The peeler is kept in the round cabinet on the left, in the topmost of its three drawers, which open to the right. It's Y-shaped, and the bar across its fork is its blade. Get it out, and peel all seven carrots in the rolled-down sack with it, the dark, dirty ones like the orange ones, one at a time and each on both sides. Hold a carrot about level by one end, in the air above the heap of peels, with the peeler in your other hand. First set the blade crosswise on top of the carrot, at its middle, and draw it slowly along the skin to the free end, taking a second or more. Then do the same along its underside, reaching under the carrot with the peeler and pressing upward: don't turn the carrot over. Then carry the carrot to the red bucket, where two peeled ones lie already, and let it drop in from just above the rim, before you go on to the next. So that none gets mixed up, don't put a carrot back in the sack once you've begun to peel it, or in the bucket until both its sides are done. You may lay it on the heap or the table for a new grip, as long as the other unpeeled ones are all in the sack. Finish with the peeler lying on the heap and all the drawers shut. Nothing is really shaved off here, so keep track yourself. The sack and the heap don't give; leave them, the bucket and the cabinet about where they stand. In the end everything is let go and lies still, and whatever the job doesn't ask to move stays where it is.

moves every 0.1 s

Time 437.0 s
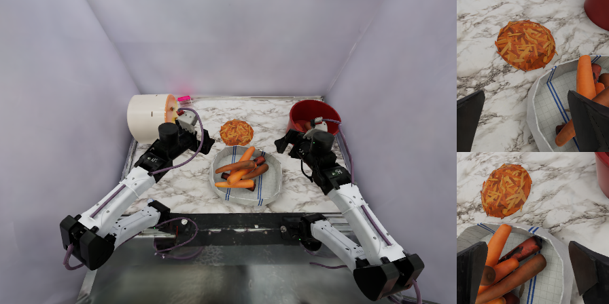C561 R557657353480542589593535504091 L475653359555531578584484448091

L496500504501500506500
L492500509501500513500
L485500518502500525494
L479494526505500534494
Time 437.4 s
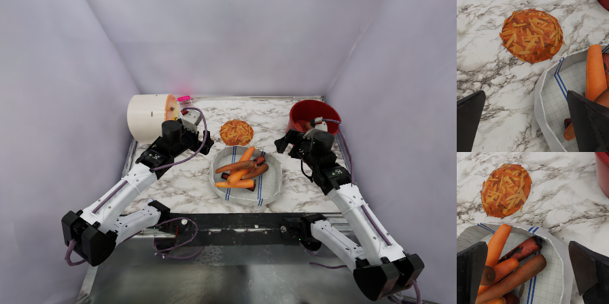C561 R557657353480542589593535504091 L474656360551540576584493447087

L473490532507500540492
L468492532508500544500
L465496531507499547494
L463497531506499548500
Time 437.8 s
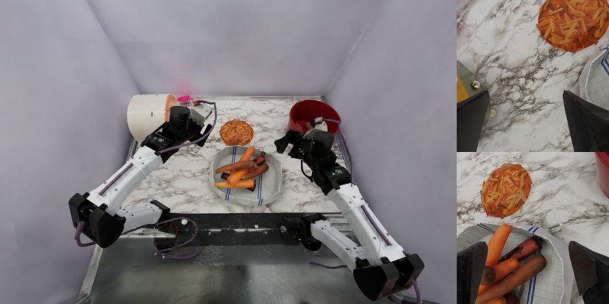C561 R557657353480542589593535504091 L469655369537551577581523446081

L463495530506499548493
L464492530506500548500
L464490530507500548493
L465488531507500548500
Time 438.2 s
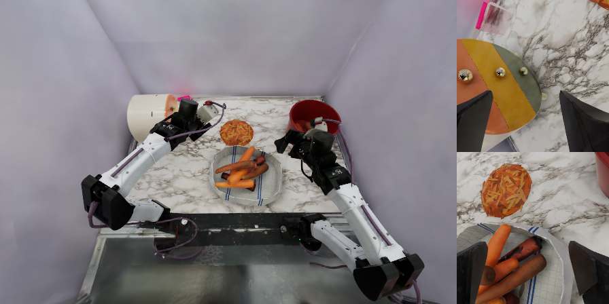C561 R557657353480542589593535504091 L458658378509561579559560447072

L467487531507501548494
L468484531507501548500
L471482531507501546494
L473478531509500543500
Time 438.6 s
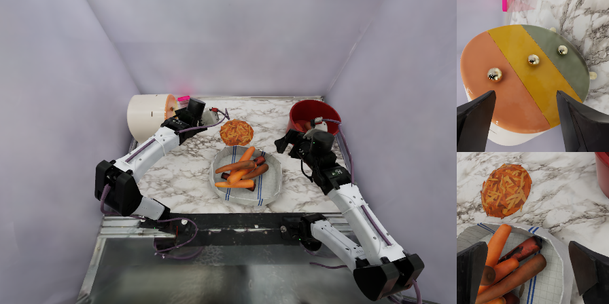C561 R557657353480542589593535504091 L449660385484560579526579445065

L479475527509500534500
L484475522509500526500
L490478515508499516500
L493483510506499509500
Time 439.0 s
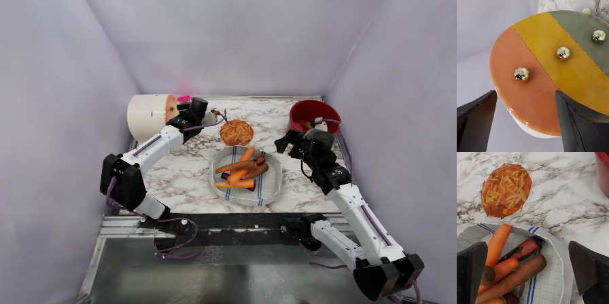C561 R557657353480542589593535504091 L446656390473551582504586448064

L495489506504498505500
L496492505503498503500
L496494504503498502500
L496494504503498502500
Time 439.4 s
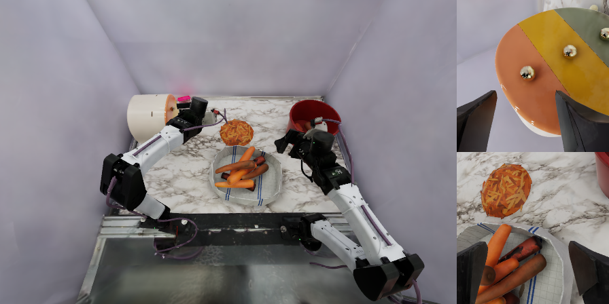C561 R557657353480542589593535504091 L445655391472549583502586450064

L497495503502498501500
L497496502
L498498502
L499497501
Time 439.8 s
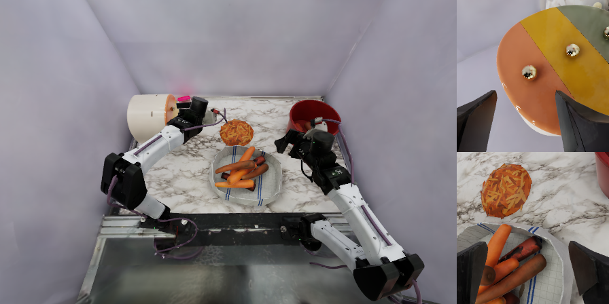C561 R557657353480542589593535504091 L445655392470548583501587450064

L499496501
L500496501
L501496501
L501496501
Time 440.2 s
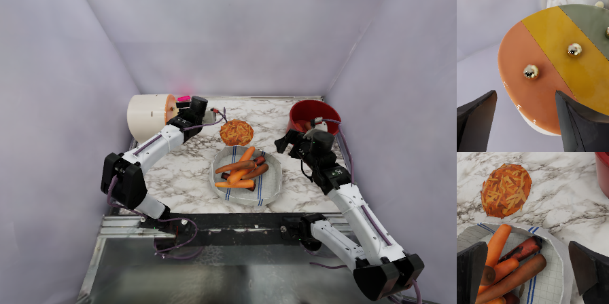C561 R557657353480542589593535504091 L444654392470547583502587451064

L501498500
hold
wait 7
L493506507
L487511515
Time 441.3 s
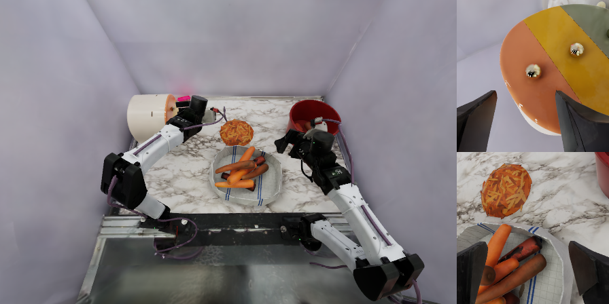C561 R557657353480542589593535504091 L444654392469547583502587451064

L482514521
L484518524
L491518523500503500495
L496517520501504500495
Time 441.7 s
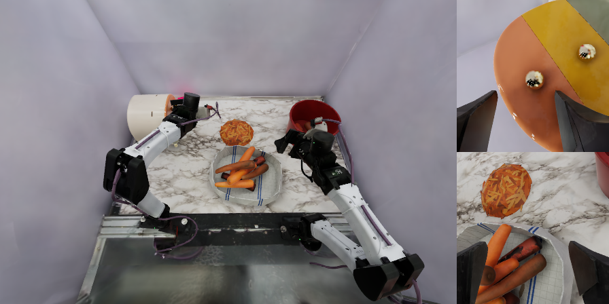C561 R557657353480542589593535504091 L437657398467547582503587451061

L497517519501504500493
L497517518501504499500
L498515513500503499500
L500513508499503499500
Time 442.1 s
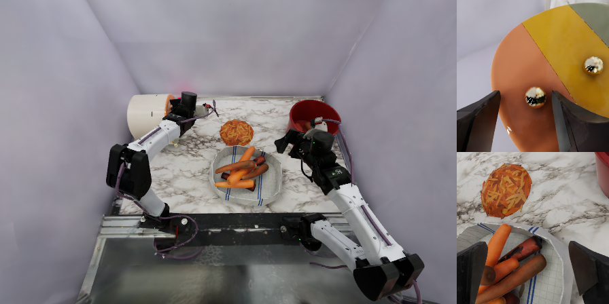C561 R557657353480542589593535504091 L435659402468547582503587451056

L503510503499503500500
L504508502500503500500
L503508502
L503508502
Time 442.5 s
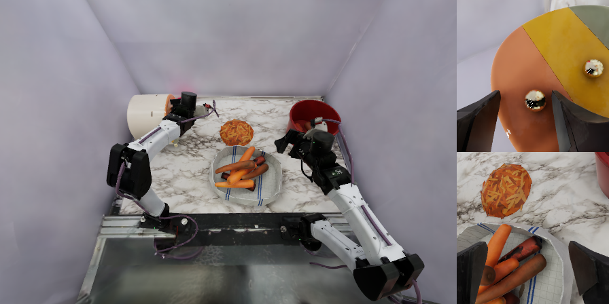C561 R557657353480542589593535504091 L435659403469547583502588452056

L502509501
L502507500
L501505500
L500502500
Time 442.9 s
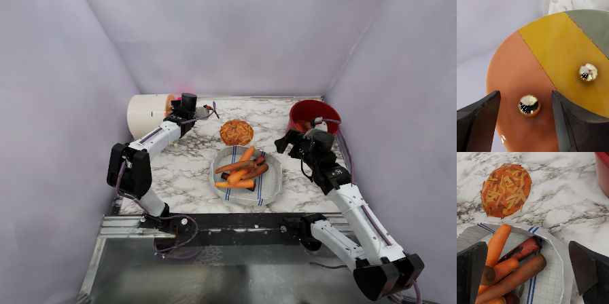C561 R557657353480542589593535504091 L436661403470547583502587451056

hold
hold
hold
L500501499500500500460
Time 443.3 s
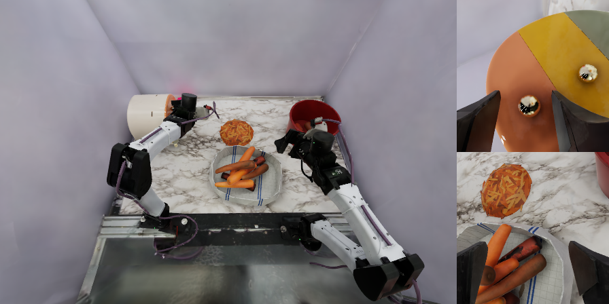C561 R557657353480542589593535504091 L436661403470547583502587451050

L500502499500500500460
L504502499500500500460
L508499500500500500478
L512499500500499500478
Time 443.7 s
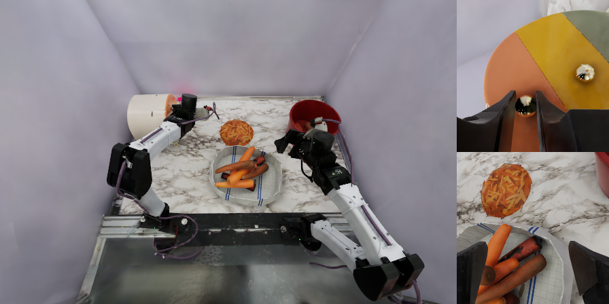C561 R557657353480542589593535504091 L436662403471547583501587451022

L514499500500499500478
L512499501
L511499501
L508499500
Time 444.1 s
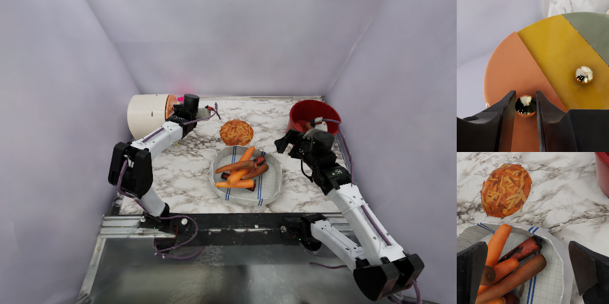C561 R557657353480542589593535504091 L437662403469547583501587451022

L507498500
L507499500
L506499500
L504498500
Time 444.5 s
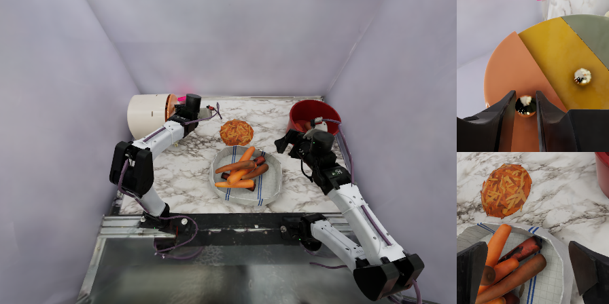C561 R557657353480542589593535504091 L439662404469547583501587451022

L502499500
hold
hold
hold
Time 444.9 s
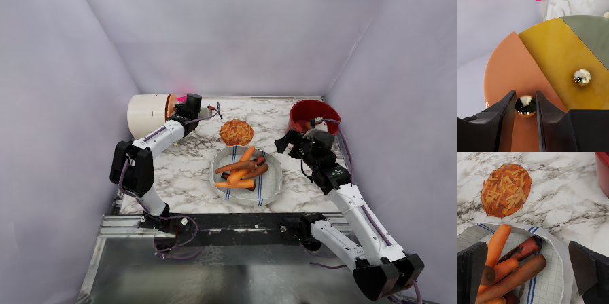C561 R557657353480542589593535504091 L439662404469547582501587451022

L504499500
L507499500
L516499501
L524499501
L530499501
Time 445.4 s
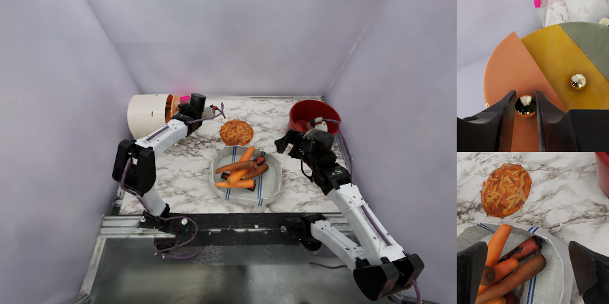C561 R557657353480542589593535504091 L444662404469548582502587450022

L531499501
L530498501
L530498501
L530499502
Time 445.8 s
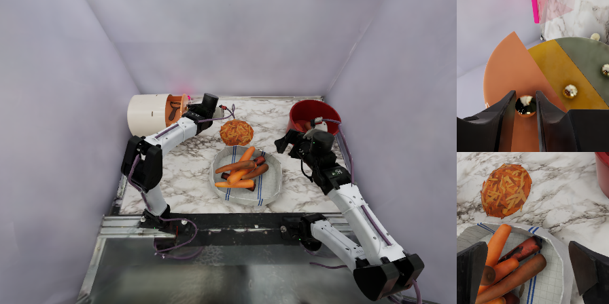C561 R557657353480542589593535504091 L454662404469548582502587450022

L530498502
L529499502
L528499502
L522499502
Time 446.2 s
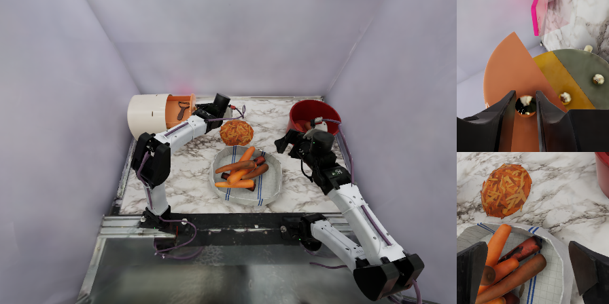C561 R557657353480542589593535504091 L464662404469548582502587450022

L516499502
L508499502
L503499502
L500499502
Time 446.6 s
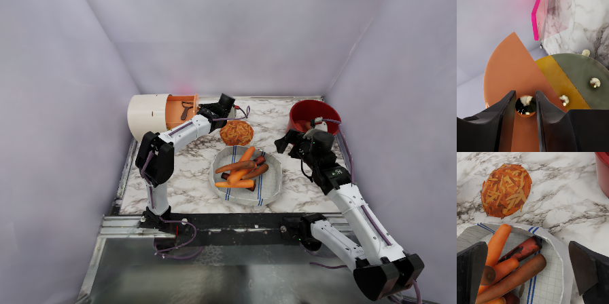C561 R557657353480542589593535504091 L467662405470548582502587450022

L500499502
L500499502501500500514
L500499502
L500499502
L500498502501500500491
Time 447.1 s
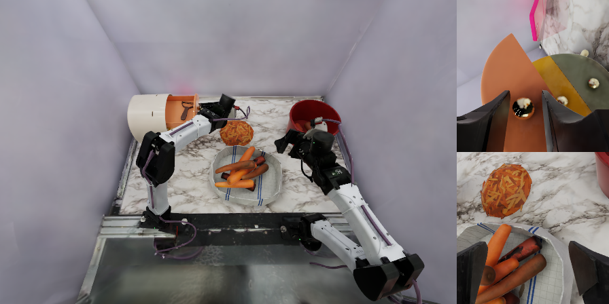C561 R557657353480542589593535504091 L467663405469548582501586450034

L499496501502500500489
L499495501502500500492
L499496500
L498497500
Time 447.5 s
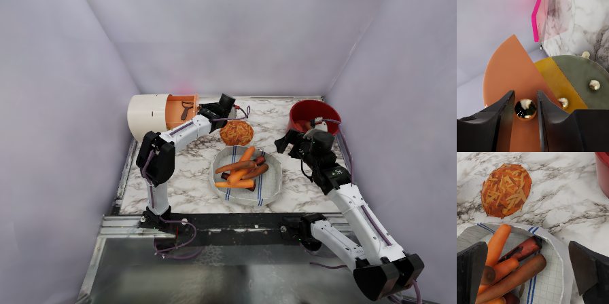C561 R557657353480542589593535504091 L467663405470547583502587451025

L498497500
L498498500500500500525
L498498499500500500525
L499498499500500500518
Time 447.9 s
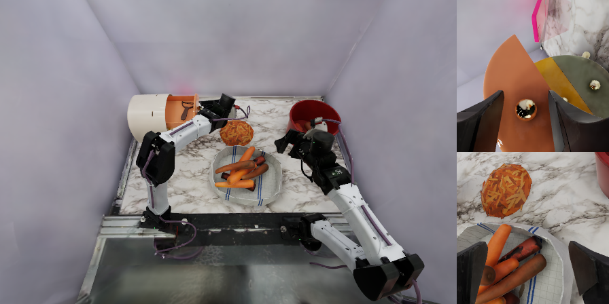C561 R557657353480542589593535504091 L467662405470547583502587451049

L499498499
L499498499
L499498499
L499498499
L508496494
L516493489
L522489485500498497500
L526484482501496494500
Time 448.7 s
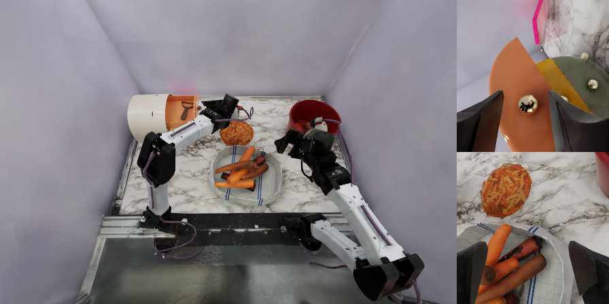C561 R557657353480542589593535504091 L471661404471548583501587450050

L516482484501490484500
L503486485499485476500
L495490486497482470500
L494493486496482465500
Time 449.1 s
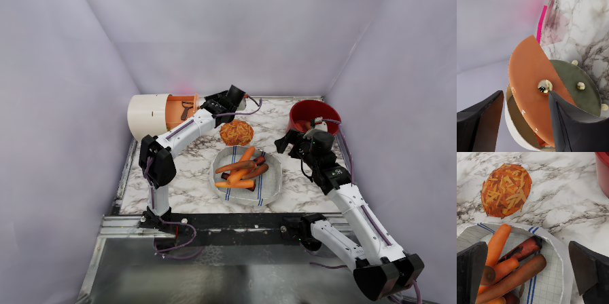C561 R557657353480542589593535504091 L477649399476549584527586457050

L493496486495482463500
L492496486494481461500
L489495486495481460500
L486494485495481459500
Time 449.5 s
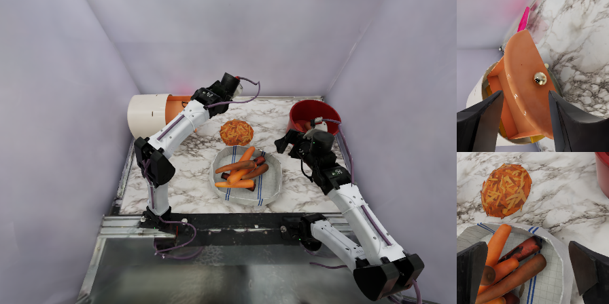C561 R557657353480542589593535504091 L475644397482557580562570464050

L477499484496482459500
L469496483497482458500
L459497483499482457500
L455501486500482456500
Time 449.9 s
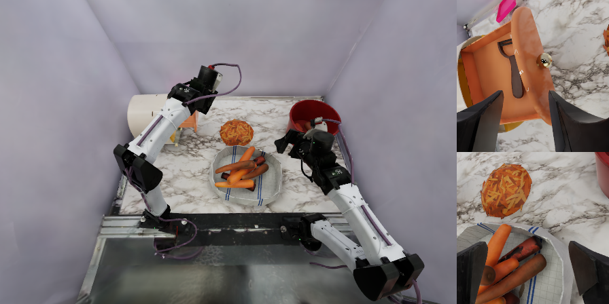C561 R557657353480542589593535504091 L465643393488563577585546476050

L460508490500484458494
L467511495500487461494
L483510499501492469495
L493508501501495476500
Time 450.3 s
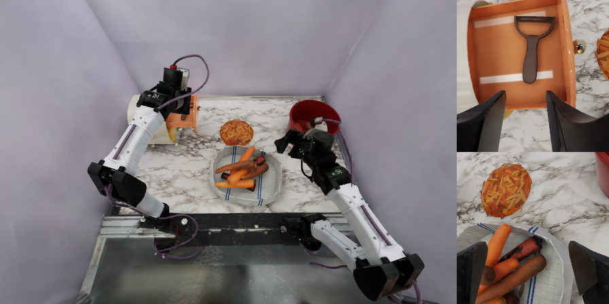C561 R557657353480542589593535504091 L448644388497564577599512494044

L504505503501498484500
L507504504500500489500
L506504503500500493500
L503505502500500495500
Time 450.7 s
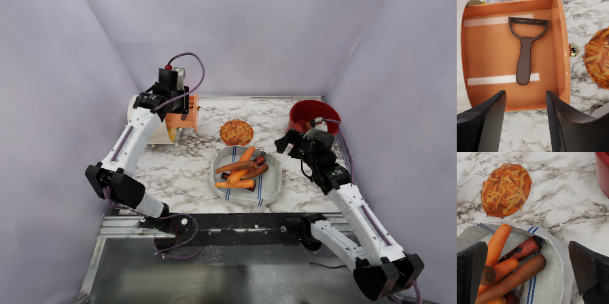C561 R557657353480542589593535504091 L449644389502563578600504495044

L502505502500499496500
L501505502500499497500
L500503502
hold
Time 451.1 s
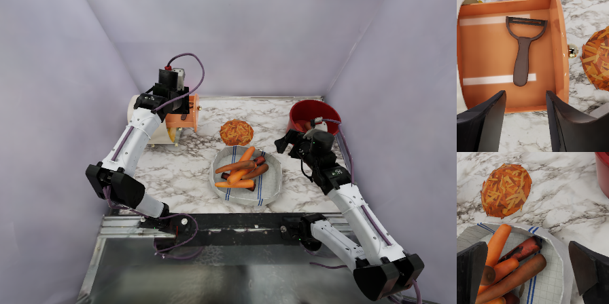C561 R557657353480542589593535504091 L449645389503563578600501495044

hold
hold
hold
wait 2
L496515509499504500500
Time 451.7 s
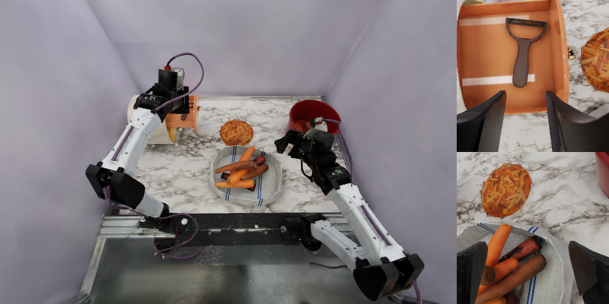C561 R557657353480542589593535504091 L449645390503563578600500496044

L493529518499508500500
L491539522499510500500
L494541523500511501500
L502538519501510501500
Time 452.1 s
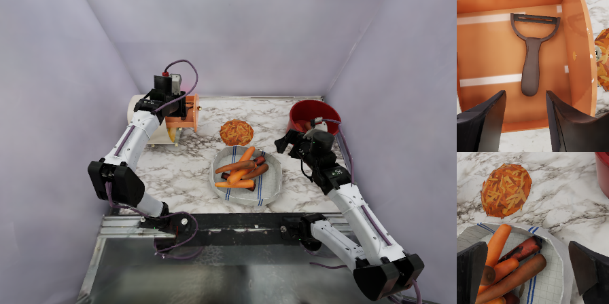C561 R557657353480542589593535504091 L445655393508564576600498492044

L506536514502508502500
L506530510502506502500
L505523509502504502500
L505512509502503501500
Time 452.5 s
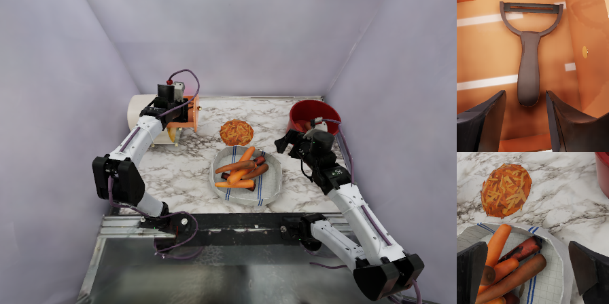C561 R557657353480542589593535504091 L445664394510564576599498488044

L504506508502503501500
L504505506501503502500
L503507504499503502500
L503508503498503502500
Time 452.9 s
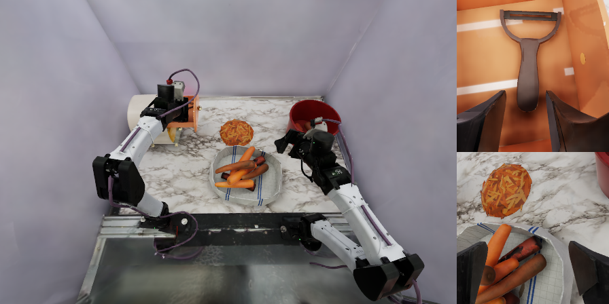C561 R557657353480542589593535504091 L446663395511562578599498488044

L503508502498503502500
L502508502498502502500
L502505502
L502502501
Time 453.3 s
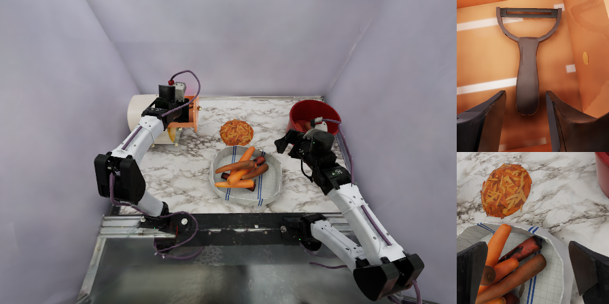C561 R557657353480542589593535504091 L446665396511563577599500486044

hold
hold
hold
L500500501500500500460
L499500501500500500460
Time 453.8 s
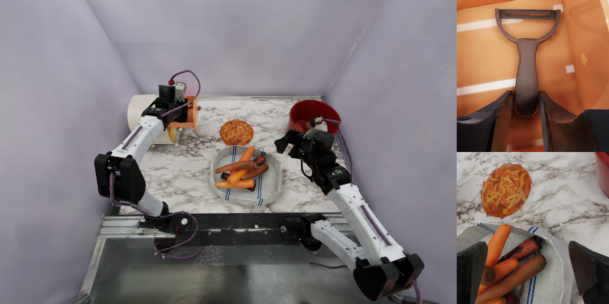C561 R557657353480542589593535504091 L446665396511563577599500486027

L499500500500500500470
L499501499499500500476
L500500499499500500476
L500500499499500500476
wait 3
L500501499
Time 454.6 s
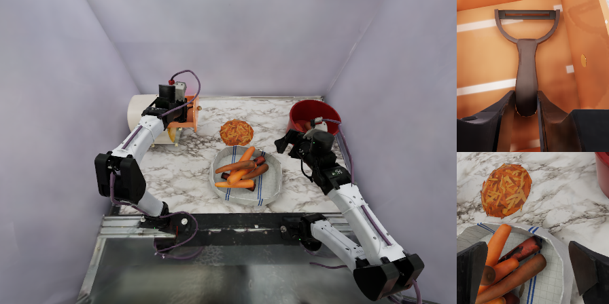C561 R557657353480542589593535504091 L446665396511563577599500486024

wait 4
L500489499
L500478499
L500457499503498500490
L500439501508496499490
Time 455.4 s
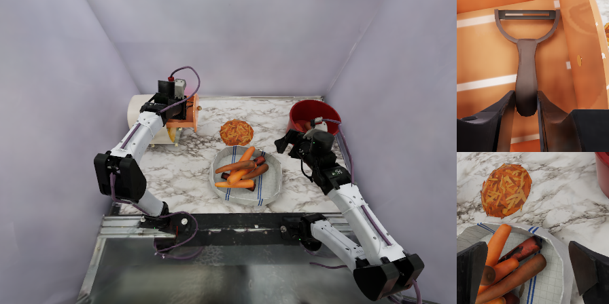C561 R557657353480542589593535504091 L446660396511565575599500486024

L503432502515493498490
L505433501520491497490
L525448500520493497490
L541455502521496496490
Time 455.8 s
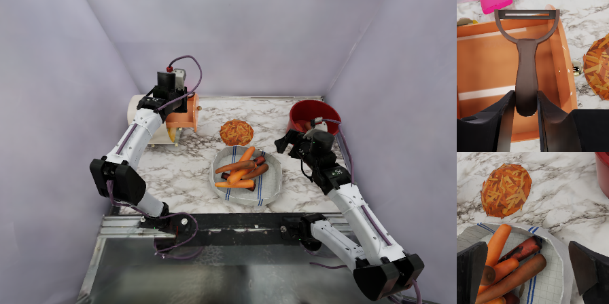C561 R557657353480542589593535504091 L451648396509557581599502488024

L557462507521500495490
L564469511521502494490
L564476514519502493490
L564483518517501492490
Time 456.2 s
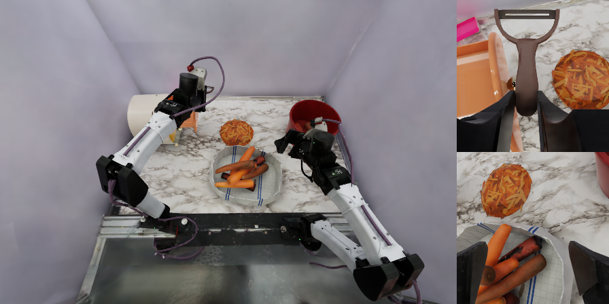C561 R557657353480542589593535504091 L472644397517547587598503479024

L553496522511497489490
L542500525507493484490
L523507529499487477490
L511514532493482471490
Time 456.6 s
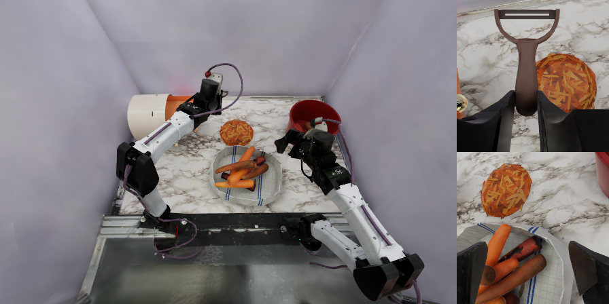C561 R557657353480542589593535504091 L486654401520549585598494480024

L499520533489479469490
L492527532486479468490
L478516521490484475490
L471502512495490482490
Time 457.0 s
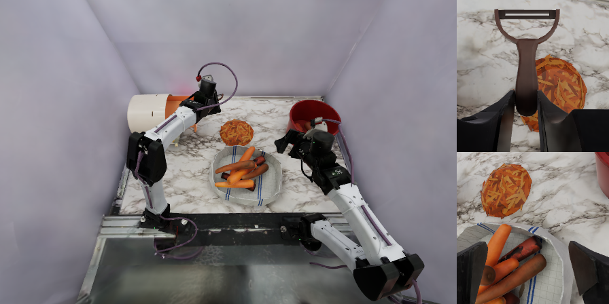C561 R557657353480542589593535504091 L483666409516558580596473500024

L465486505501495488490
L461483501504497491490
L458481498505498493490
L457477499507499495490
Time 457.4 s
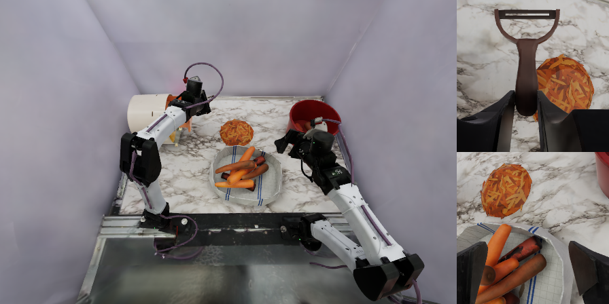C561 R557657353480542589593535504091 L470668409517561577594466507024

L456475501508500496490
L456477502509500497490
L458477502509501498490
L460477501509501498490
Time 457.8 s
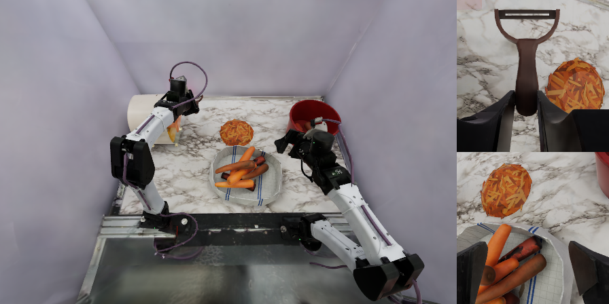C561 R557657353480542589593535504091 L457668409517561577593464509024

L464478501509501499490
L467479500509501499490
L470479501509501500490
L472479501509502500490
